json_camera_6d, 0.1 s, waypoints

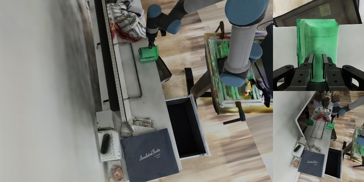R 96 -314 1138, 1 39 92, 15 91 -39, 12. Camera 1615, 1 -32 -95
{"arm": {"position": [0.096, -0.314, 1.138], "rotation": [0.989, -0.139, 0.050, 0.147, 0.910, -0.388], "gripper": 0.012}}

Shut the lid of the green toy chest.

{"arm": {"position": [0.091, -0.304, 1.145], "rotation": [0.989, -0.137, 0.048, 0.145, 0.939, -0.310], "gripper": 0.012}}
